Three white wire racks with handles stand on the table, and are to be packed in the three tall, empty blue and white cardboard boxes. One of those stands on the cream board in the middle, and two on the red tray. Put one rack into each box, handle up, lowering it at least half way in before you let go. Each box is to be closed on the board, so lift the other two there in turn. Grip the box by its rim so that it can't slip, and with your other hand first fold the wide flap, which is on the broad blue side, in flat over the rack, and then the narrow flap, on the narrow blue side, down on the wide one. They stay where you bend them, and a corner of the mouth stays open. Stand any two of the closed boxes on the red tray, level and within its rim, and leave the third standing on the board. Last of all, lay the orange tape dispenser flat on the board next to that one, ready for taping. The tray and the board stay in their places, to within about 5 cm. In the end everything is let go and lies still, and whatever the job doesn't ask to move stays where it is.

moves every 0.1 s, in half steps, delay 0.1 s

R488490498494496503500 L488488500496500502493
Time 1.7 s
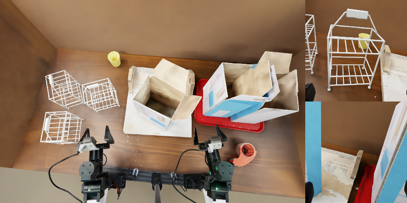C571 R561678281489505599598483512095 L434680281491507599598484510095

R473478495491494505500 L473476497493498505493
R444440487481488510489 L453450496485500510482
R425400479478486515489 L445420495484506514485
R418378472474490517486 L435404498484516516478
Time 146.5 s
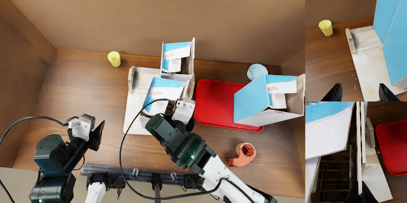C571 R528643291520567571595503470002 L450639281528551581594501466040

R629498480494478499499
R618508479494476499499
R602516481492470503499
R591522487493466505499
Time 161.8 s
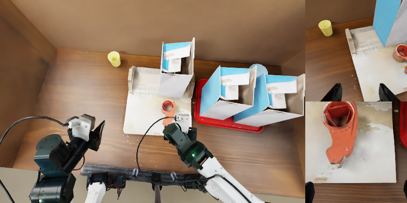C571 R531684279504583555600499494094 L450639281529551581594501466040

R527484472508508499500
R520496483504506500500
R515502490
R511506493
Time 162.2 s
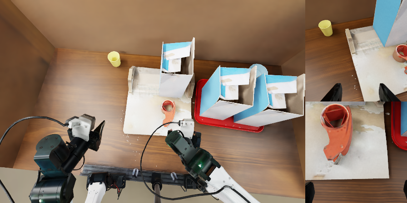C571 R533682276505581558600500493094 L450639281529551581594501466040

R511506493
R509506493
R509506493
R507504495
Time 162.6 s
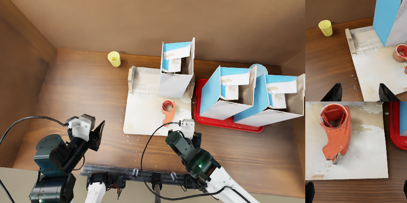C571 R534682276505581558600499492094 L450639281529551581594501466040

R505502495
R504502498
hold
hold
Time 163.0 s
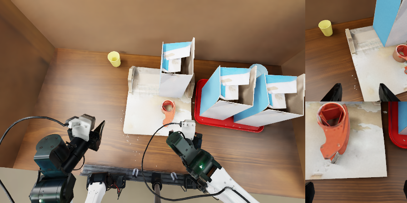C571 R535682275506581558600499491094 L450639281529551581594501466040

hold
hold
hold
hold
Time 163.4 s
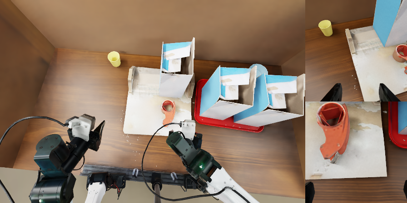C571 R535682275506581558600499491094 L450639281529551581594501466040

hold
hold
hold
hold
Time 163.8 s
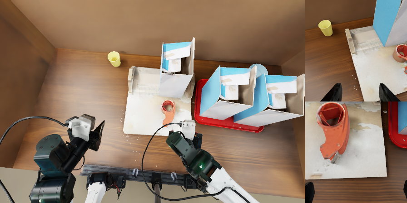C571 R535682275506581558600499491094 L450639281529551581594501466040

hold
hold
hold
hold
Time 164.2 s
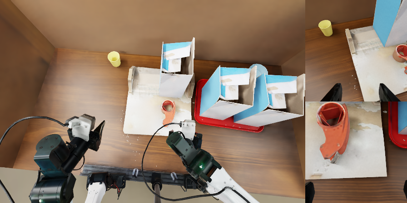C571 R535682275506581558600499491094 L450639281529551581594501466040

done
